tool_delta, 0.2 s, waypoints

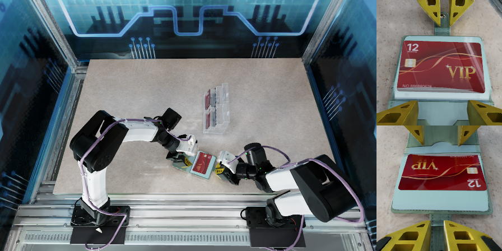R 108 917 345, -77 58 27, 34 0 94, 10. L 3 908 388, 68 69 -26, -34 -2 -94, 44. Camera 933, -1 86 51, 100 1 0

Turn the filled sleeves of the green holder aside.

R498502500498499500500 L506498506500501500499
